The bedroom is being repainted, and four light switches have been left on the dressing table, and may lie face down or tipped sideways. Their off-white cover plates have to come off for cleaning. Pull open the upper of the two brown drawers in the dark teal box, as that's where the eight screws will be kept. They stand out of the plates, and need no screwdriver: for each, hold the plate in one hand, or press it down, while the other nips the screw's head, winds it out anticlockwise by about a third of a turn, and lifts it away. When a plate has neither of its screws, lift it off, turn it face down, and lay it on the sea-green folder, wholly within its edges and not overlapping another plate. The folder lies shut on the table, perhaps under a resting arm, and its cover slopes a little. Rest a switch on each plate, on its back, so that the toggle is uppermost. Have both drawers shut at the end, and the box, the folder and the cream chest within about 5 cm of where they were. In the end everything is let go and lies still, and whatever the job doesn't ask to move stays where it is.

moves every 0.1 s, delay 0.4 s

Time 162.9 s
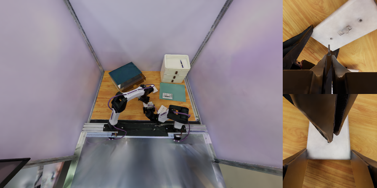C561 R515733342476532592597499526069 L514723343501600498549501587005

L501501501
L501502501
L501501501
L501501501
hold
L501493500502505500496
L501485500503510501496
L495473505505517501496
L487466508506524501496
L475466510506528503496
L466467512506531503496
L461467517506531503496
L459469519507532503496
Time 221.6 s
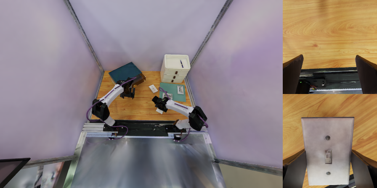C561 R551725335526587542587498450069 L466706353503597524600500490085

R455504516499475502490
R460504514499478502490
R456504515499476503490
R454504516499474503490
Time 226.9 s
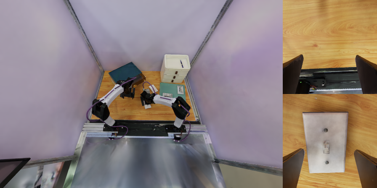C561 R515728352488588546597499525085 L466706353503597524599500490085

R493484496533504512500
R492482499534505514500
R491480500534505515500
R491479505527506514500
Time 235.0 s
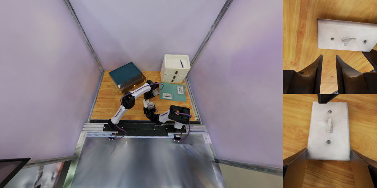C561 R516733341476532592597499525070 L511725357498600498532499405020

L503502502
L502506501
L502509501
L501509501
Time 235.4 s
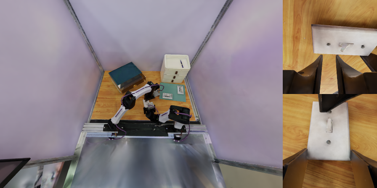C561 R516733341476532592597499525070 L512728356497600497531498405020

L502507502
L503506502
L502505502
L502503502
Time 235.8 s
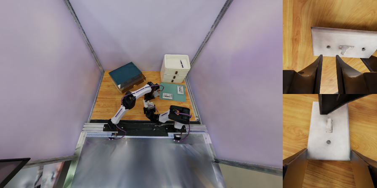C561 R516733341477532592597499525070 L512730356497600497531498405020

L502501502
L502500501
L501500501
L501501501
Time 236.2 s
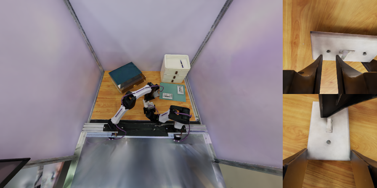C561 R516733341477532592597499525070 L512732356497600497531498405020

L501502501
L501502501
L501503501
L501505501
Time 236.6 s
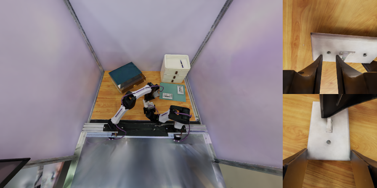C561 R516733341477532592597499525070 L512732356497600497532498405020

L501505501
L501505501
L501505501
L501505501
L501505501
L501505501
L501505501
L501505501
L501505501
L501505501
L501505501
L501505501
L501505501
L501503501
L502501502
L502501502
L502500502
L502500502
L502500502
L502501502
L502500502
L502500502
L502500502
L502502502
L502503502
L501505501
L501506501
L501506502
L501506501
L501506502
L501506501
L501506501
L501506501
L501506501
L501506501
L501505501
L501505501
L501505501
L501505501
L501505501
L501505501501500500481
L501505501501500500481
L501506502501500500488
L501506501
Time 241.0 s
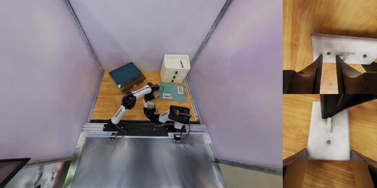C561 R516733341477532592597499525070 L512733356497600498532499405020

L501506501
L501506501
L500505501500492500496
L500505501500484500496
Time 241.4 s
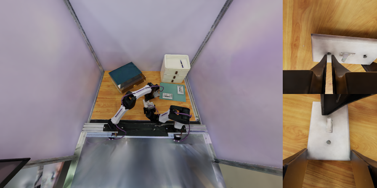C561 R516733341477532592597499525070 L513732357498600498532499405005

L500504501500476500496
L501504500500472500496
L500503500500469500496
L500503500500468500496
L500503499499467500496
L499502499499467500496
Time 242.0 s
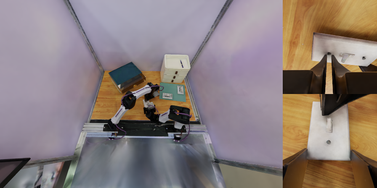C561 R516733341477532592597499525070 L513732357498600499545500411005

L499502499499467500496
L499502499499467500496
L499502499499467500496
L499502499499467500496
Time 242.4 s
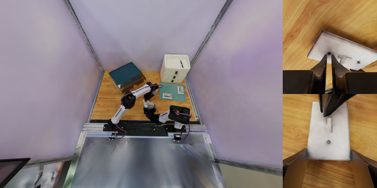C561 R516733341477532592597499525070 L513732357498600499568500427005

L499502499499467500496
L499502499499467500496
L499502499500467501496
L498502499500467501496
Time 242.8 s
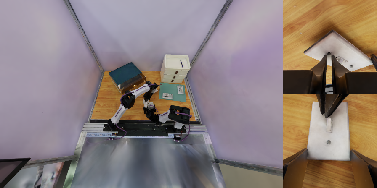C561 R516733341477532592597499525070 L513732357498600498585501447005

L498502499500467501496
L498502499500467501496
L498502499499467501496
L498502499499467501496
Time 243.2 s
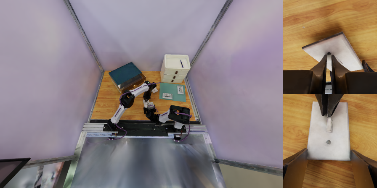C561 R516733341477532592597499525070 L513732357499600498597500477005

L498502499499467501496
L498502499499467501496
L498503499499467501496
L497503499499467502496
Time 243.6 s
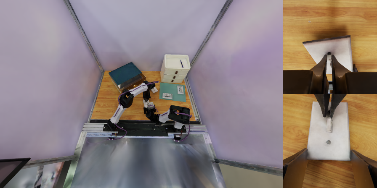C561 R516733341477532592597499525070 L513732357500600498600500505005

L497504499499467502496
L497504499499467502496
L497504498499467502496
L497504498499467502496
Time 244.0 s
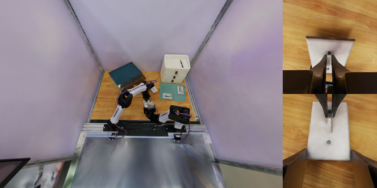C561 R516733341477532592597499525070 L513732357501600499595500530005

L497504498499467502496
L496505499499467502496
L496502499499475502496
L496500499499484502496
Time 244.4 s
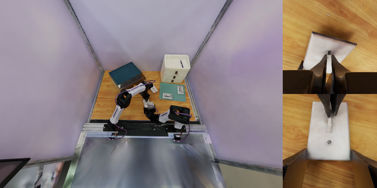C561 R516733341477532592597499525070 L513732357501600499581500559005

L496497499499491502496
L496493499499495502496
L496489499499496502496
L496484499499497502496
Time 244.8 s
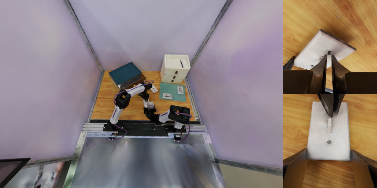C561 R516733341477532592597499525070 L513732357501600499565500576005

L496476499
L496469499
L496471499
L494477498
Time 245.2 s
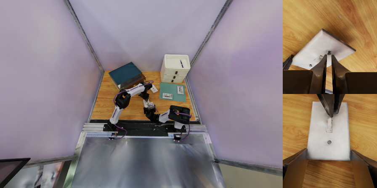C561 R516733341477532592597499525070 L513731357501600498561501579005

L493483497
L493485497
L494485497
L494485497
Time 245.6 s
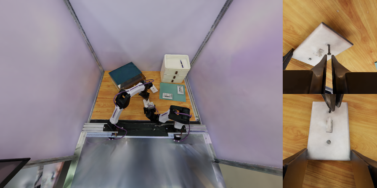C561 R517733341478532592597498524070 L514728358501600498561501580005

L494486497
L494489497
L495492497
L497493498
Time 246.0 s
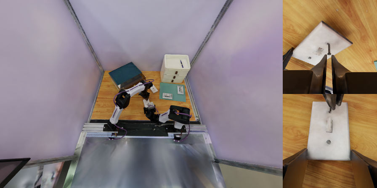C561 R517733341478532592597498524070 L514727358501600498560500580005

L498494500
L500494502
L500494503
L501495502
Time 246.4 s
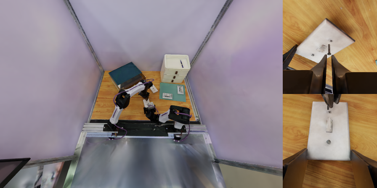C561 R517733341477532592597498524070 L513726356499600496560504580005

L501497502
hold
hold
hold
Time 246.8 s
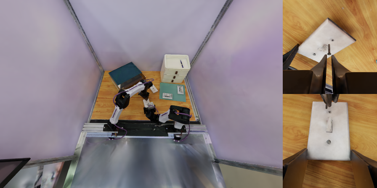C561 R516733341477532592597498525070 L512725356499600497560503580005

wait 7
L501494500502505500496
L500486500503510500496
L495475504505517500496
L489467504505524500496
L479464506505528501496
L473464508506530502496
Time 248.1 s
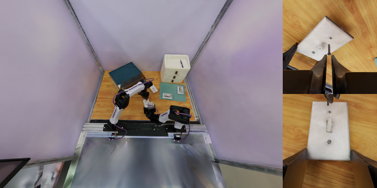C561 R516733341477532592597499525070 L513723358500600499561500579005

L466466511506531503496
L463468514506531503496
L463470514506532503496
L464471514506532503496
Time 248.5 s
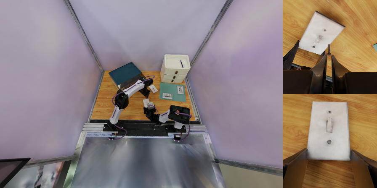C561 R516733341477532592597499525070 L512713360503600506577494564005

L465471514507533503496
L466470514507533502496
L466470514507533502496
L467470515507533502496
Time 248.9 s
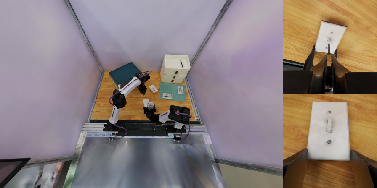C561 R516733341477532592597499525070 L504705365504599511589491545005

L467471514506533502496
L469472513506534501496
L471477512507533500496
L473483511508532500496
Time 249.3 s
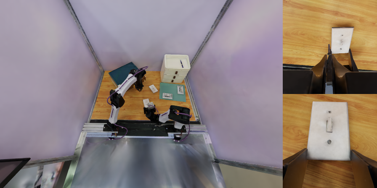C561 R516733341477532592597499525070 L495696370507598517598490519005

L475486512510531499496
L477483514513530497496
L477481519514531496496
L476483524513532497496
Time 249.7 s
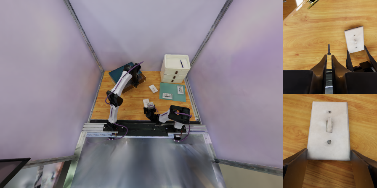C561 R516733341477532592597499525070 L483687377511596524599491488005

L475488527511533499496
L475492528510534501496
L476502527509535501496
L477517525506535503496
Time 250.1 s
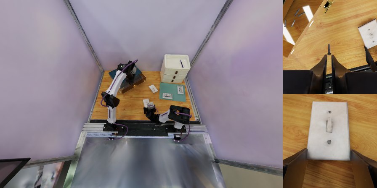C561 R516733341477532592597499525070 L475681379517594530594493467005

L483533520498534503496
L490540518493533503496
L498548515493528501496
L502556509494524500496
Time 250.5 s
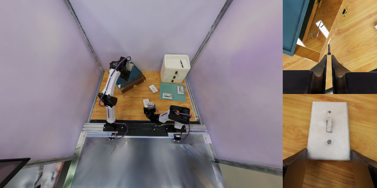C561 R516733341477532592597499525070 L463675387525590536581501441005

L503558502495517498496
L505547506501511496496
L507524512507507494496
L508516514509505493496
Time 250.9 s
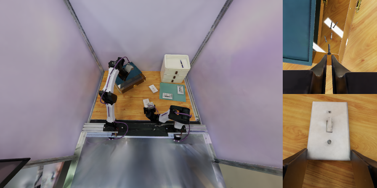C561 R516733341477532592597499525070 L458684391526593526566502425005

L508514513508504493496
L507518509506504494496
L507514508504503494496
L506512507504503494496
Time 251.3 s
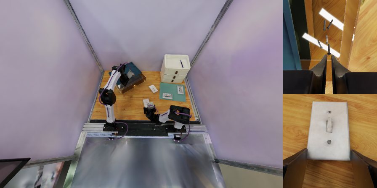C561 R516733341477532592597499525070 L457701389526595517559498420005

L506509507504503494496
L506512504502503495496
L506512503502503495496
L506508503502503495496
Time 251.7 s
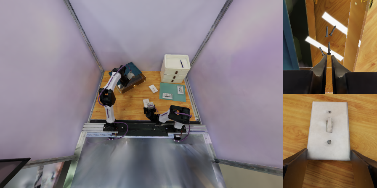C561 R516733341477532592597499525070 L458705390527594519559499419005

L505509502501503495496
L506508502502503495496
L506509502501503495496
L505508501501503495496
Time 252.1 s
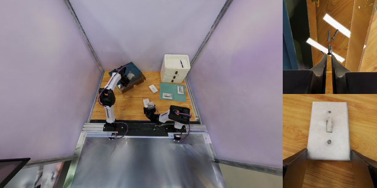C561 R516733341477532592597499525070 L458708391527594520559500419005

L505504502501503495496
L505503501501503495514
L505503500501503495514
L505503500501503495512
